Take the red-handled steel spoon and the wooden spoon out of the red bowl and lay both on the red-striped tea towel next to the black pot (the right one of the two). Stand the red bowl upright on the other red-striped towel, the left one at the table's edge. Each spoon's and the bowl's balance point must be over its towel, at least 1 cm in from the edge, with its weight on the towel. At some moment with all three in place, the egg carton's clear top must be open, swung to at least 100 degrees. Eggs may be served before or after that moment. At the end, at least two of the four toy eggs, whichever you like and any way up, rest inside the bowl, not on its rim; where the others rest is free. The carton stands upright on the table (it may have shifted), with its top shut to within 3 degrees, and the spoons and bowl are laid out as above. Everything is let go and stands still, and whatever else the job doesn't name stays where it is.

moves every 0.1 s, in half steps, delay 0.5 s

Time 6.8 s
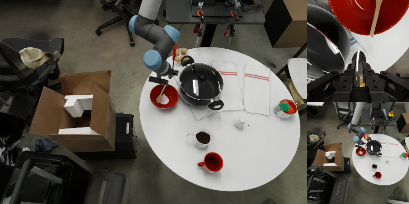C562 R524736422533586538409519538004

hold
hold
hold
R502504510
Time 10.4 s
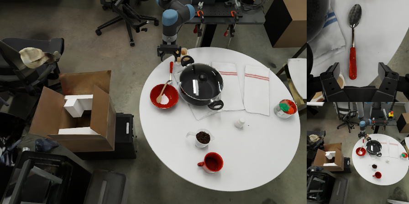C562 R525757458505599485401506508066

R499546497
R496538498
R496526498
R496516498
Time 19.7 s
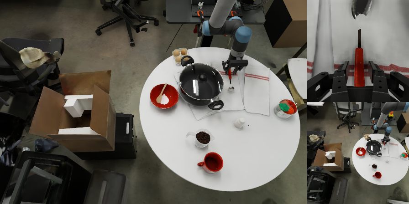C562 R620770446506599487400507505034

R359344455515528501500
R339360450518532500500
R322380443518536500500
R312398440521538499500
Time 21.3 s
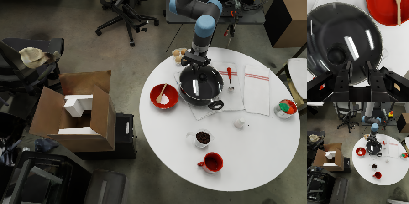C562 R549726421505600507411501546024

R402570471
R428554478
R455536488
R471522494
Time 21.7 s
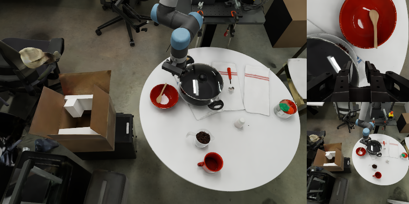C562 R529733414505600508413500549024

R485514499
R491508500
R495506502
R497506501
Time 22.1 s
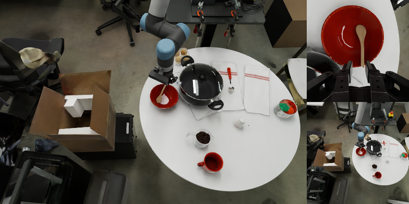C562 R516742410505599509413500549024

R497504501
hold
hold
hold
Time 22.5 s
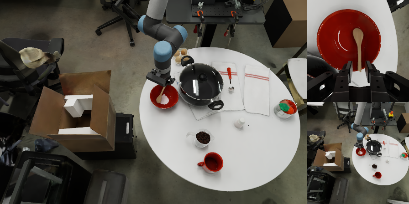C562 R514743410505599509413500549024

hold
hold
R502510501504500497500
R502520501507500495500
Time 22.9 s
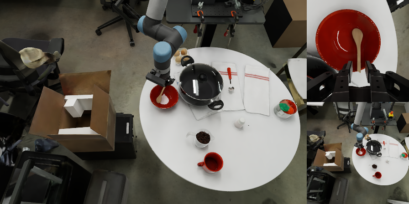C562 R513744410505599509413500549024

R502550501520500488500
R504576502532500483500
R506592505535498480500
R509598509535498480500
R511594513526498484500
R512590515517500489500
R512572515510500494500
R511558513
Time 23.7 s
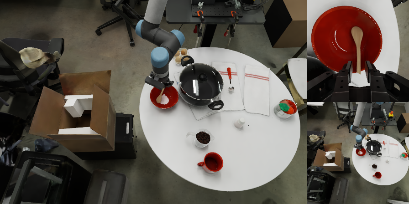C562 R513750410510598518413500549024

R509538509
R506524505
R504512502
R502506501
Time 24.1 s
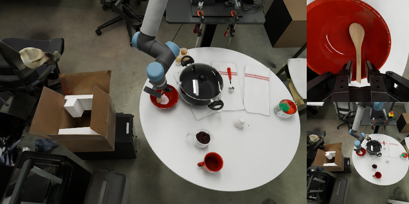C562 R514760411516595528413500549024

R501502498500500500476
R501500498500500500476
R501500498500500500476
hold
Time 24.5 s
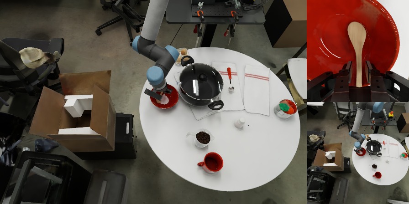C562 R515766413517594530413500549024

R500498500500500500489
R500498500500500500489
R501486503500500500489
R503472504
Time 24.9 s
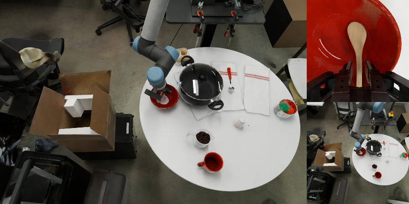C562 R515767413517594530413500549011

R503444504494500503490
R503418504487500507490
R500402500474500516490
R498392499462500521490
R496406498462500521490
R496422498465500520490
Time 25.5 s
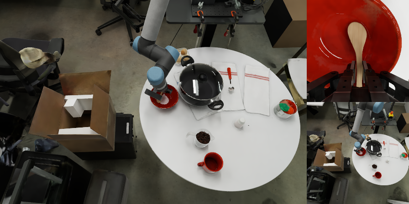C562 R516765413517594530413500549011

R496446498475500514490
R496464498484500510490
R496478498491500504490
R496484498
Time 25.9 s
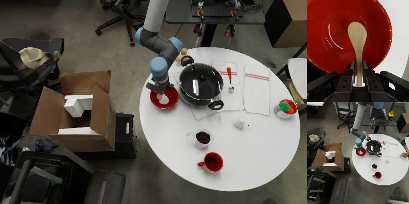C562 R516756413512597522413500549011

R496490498
R496490498
R496492500
R497494501
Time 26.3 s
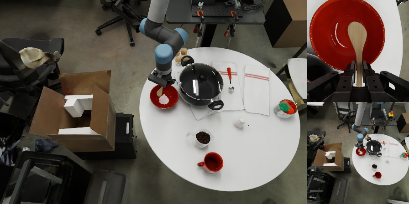C562 R516750413506599510413500549011

R498498499
hold
hold
hold
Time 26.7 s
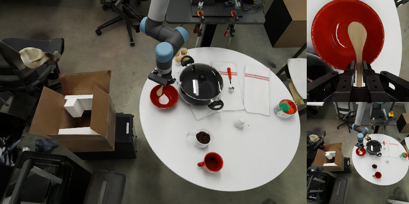C562 R516748413505599509413500549011

R507490504
R512478506
R535446516500498500490
R553418523499494502490
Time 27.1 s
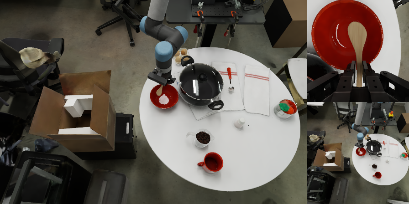C562 R516748413505599509413500549011

R586390538497490501490
R612372550495484502490
R638366561492478503490
R654366567491472504490
R669376575489470503490
R677386579489466503490
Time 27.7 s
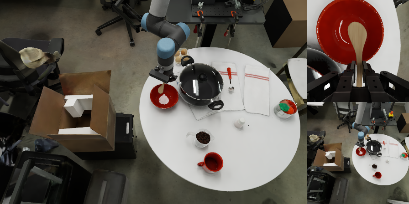C562 R520741415505600508412500548011

R686402584489466503490
R692416587489464503490
R699442590487464504490
R702462592487464504490
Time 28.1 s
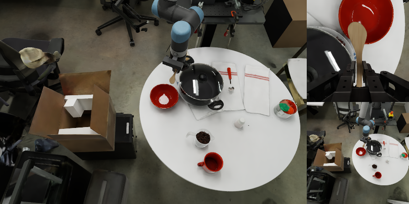C562 R533727421503600506409501541011

R702496592487466502490
R700526593489470503490
R685568586492476503490
R672602581495480502490
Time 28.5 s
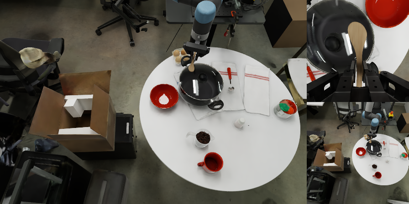C562 R558713432501600501403501526011

R647642573496486503490
R625668563497490501490
R599690552499494502490
R579704544
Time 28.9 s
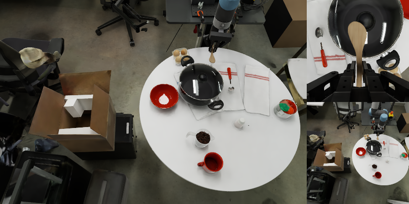C562 R582713442500600496401500513011

R558698535
R544688528
R531660523
R522636518
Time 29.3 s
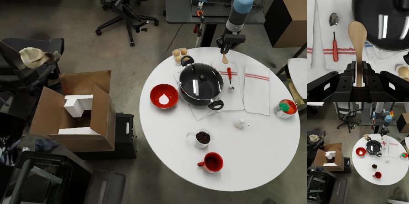C562 R599730450500600494400500507011

R515616515
R512602511
R509584509
R505570507
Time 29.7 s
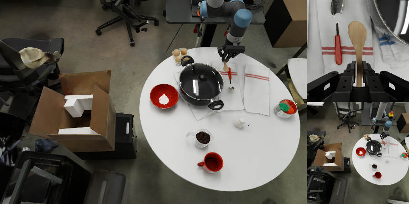C562 R606752453499600494400500506011

R503548506
R502532505
R502520505500500500518
R502512505500500500518
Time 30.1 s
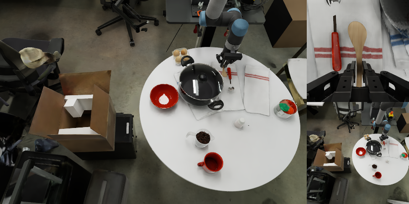C562 R608765454499600494400500506011

R502508505500500500518
R502506505502500501518
R500504504502500501508
hold
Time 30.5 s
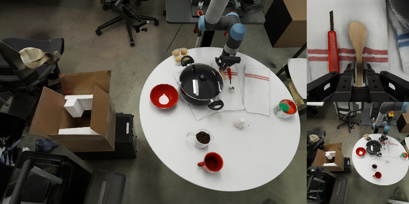C562 R608770454499600494400500506011

hold
hold
hold
hold
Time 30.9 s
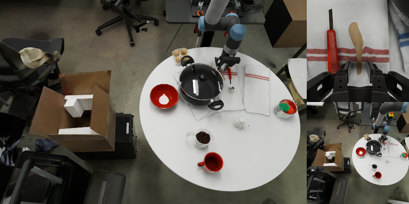C562 R608771454499600493400500506029

hold
hold
hold
hold
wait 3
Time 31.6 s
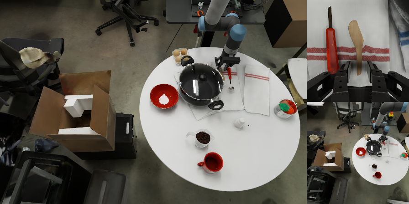C562 R608772455499600494400499506029

R501484498
R501472498
R495434497
R488400496499500497500
R472360490
R456332484
R428322474500502491500
R404324463502502488500
R374346452501504480505
R350370442502504474505
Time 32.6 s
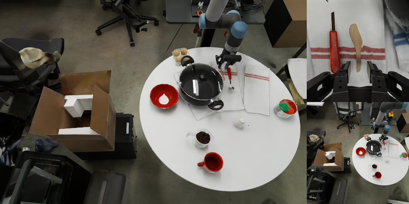C562 R608765454499600494400499506029

R328402432501504471508
R313430427502504470508
R304458422501506469506
R297478418501506469506
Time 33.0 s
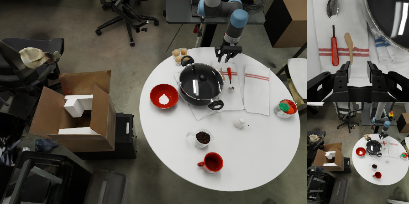C562 R600744451502600494400502507029

R293498417501506469505
R291510416500506470505
R291524416501504473500
R295534417501504476500
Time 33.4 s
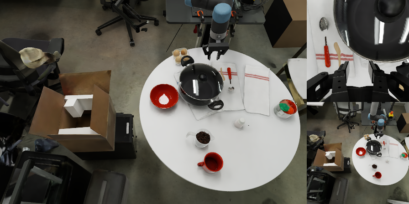C562 R581731443513599495401513508035

R296542420501504480500
R296548420500502482500
R298554421500502487500
R298558421501502489500
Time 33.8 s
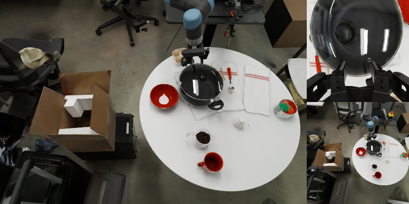C562 R553730431526596495404527511042

R306558423502502492500
R313558427
R337550437
R359546446
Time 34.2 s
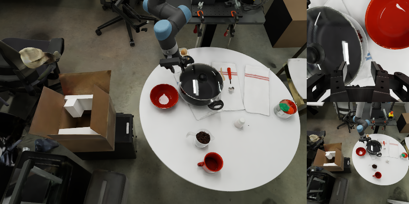C562 R528735421534594494407534512042

R393536460
R420530472
R450522483
R472516492
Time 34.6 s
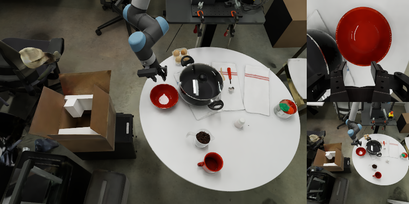C562 R508740412536593495408537513042

R488512498
R495510502
R499510502
R501510503
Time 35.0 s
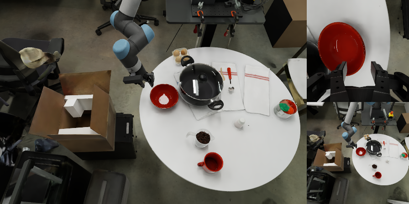C562 R492744406537593495408537513042

R501510503
R501506503
R501504503
hold
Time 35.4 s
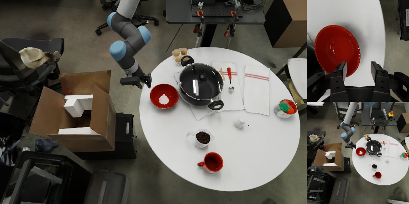C562 R490744405537593495408537513042

hold
hold
hold
R503508499
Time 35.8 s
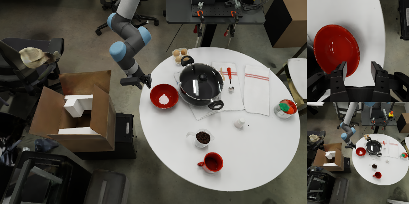C562 R491746406537593495408538513042

R508516497
R518542496
R528564494
R533578493
R536584492
R536582492
R534580491
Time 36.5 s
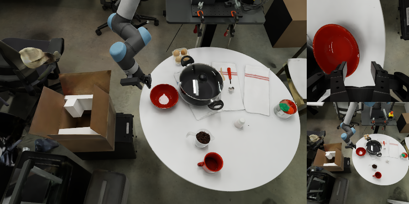C562 R491747406537593495408538513042

R529566492
R523552494
R516534495
R510520494
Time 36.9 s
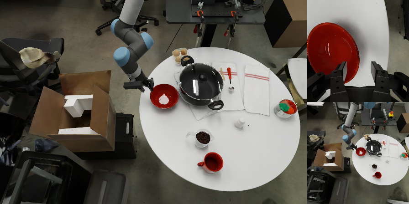C562 R494755405537593495408538513042

R507510495
R505504496
R503502495497498501460
R503502495497498501460
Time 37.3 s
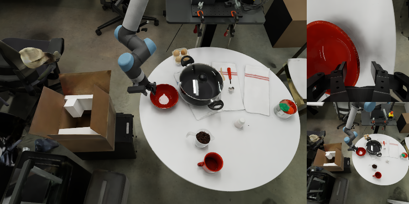C562 R497763405537593495408538513042

R503502495497498501460
R504502497500500500460
R503500499500500500473
R502500501500500500488
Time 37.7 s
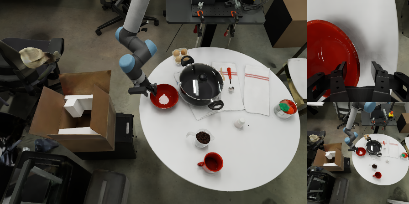C562 R498765405537593495408537513042

R500500500500500500495
R500500500500500500495
R499490502500500500495
R499480502
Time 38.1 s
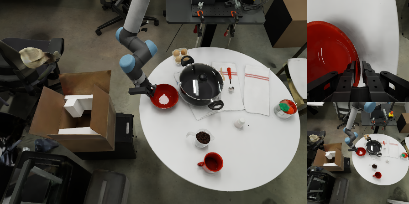C562 R498765404537593495408537512005

R491454500
R482430495
R477416492
R471410491
R472422492
R476436494
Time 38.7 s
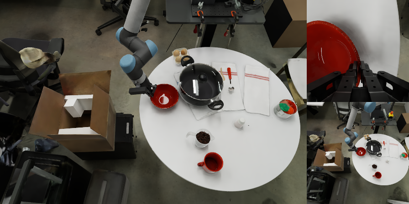C562 R499765405537593495408537512005

R481454497
R488468498
R489478499
R491484500
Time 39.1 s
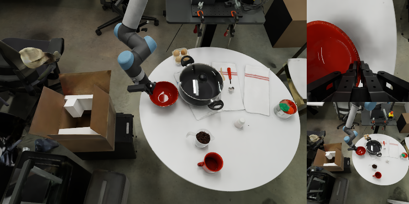C562 R497757404537593495408538512005

R491488500
R493490501
R496494500
R497496501
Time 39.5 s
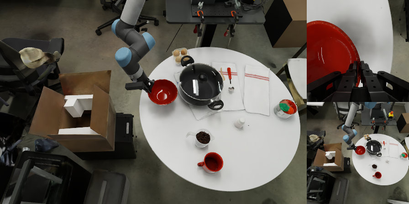C562 R496752403537593495408538512005

hold
hold
hold
hold
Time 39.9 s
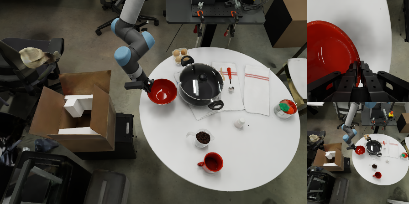C562 R495750403537593495408537512005

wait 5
R506490501
R511478501
R529440506
R543406509
R570370517
R594346522500502500495
R626348530
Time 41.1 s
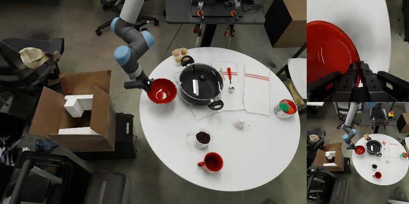C562 R495750403537593495408537512005

R654356538500504500495
R678382544
R696404548500506500495
R707430552
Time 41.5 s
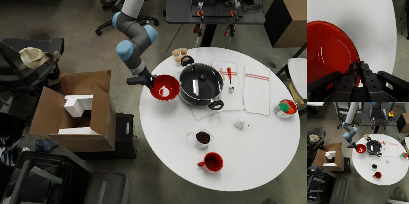C562 R501738405537593495408537513005

R715450554
R719472556500506500495
R721486557
R721502557498506499495
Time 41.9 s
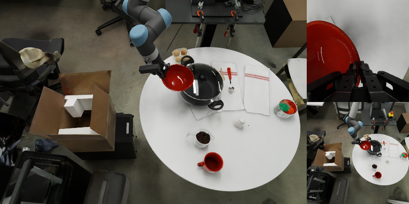C562 R516724409537593495408537514005

R721512557498506499495
R718524558
R718534558500506500495
R716544557
